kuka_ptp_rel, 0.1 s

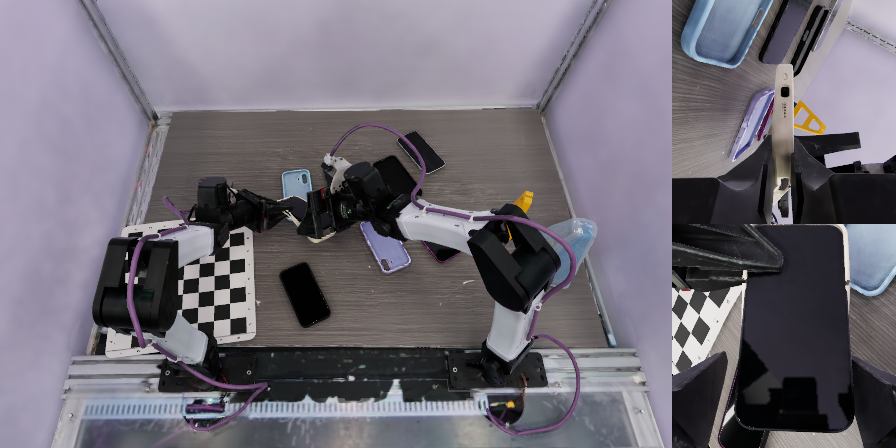R joints 43 105 65 5 -20 24, 312 76 105, 34 77 -53, 59 -62 -52, 90. L joints -5 91 38 16 35 -81, 357 146 97, 59 -63 -50, 52 -17 83, 10. Camera -162 16 953, 48 1 -87, -1 -100 -2

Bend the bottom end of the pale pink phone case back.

R: PTP_REL {A1 0.04, A2 0.02, A3 -0.02, A4 0.06, A5 0.01, A6 0.01}
R: GRIP(89.5)
L: PTP_REL {A1 0.01, A2 -0.02, A3 0.04, A4 -0.10, A5 0.02, A6 0.01}
L: GRIP(0.0)
